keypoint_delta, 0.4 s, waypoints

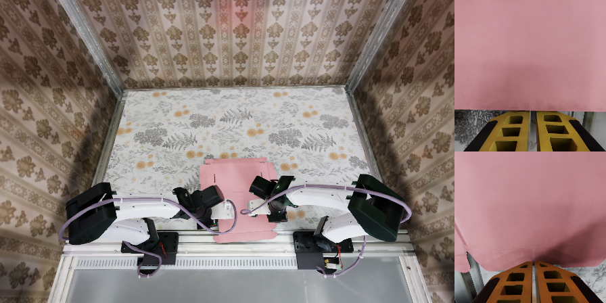R 144 932 268, 0 100 0, -2 0 100, 0. L -74 930 254, 33 94 5, 10 1 -99, 0. Camera 946, -3 86 50, 100 3 0

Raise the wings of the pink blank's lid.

R499505499501500500500500500 L496505499508497498509498498
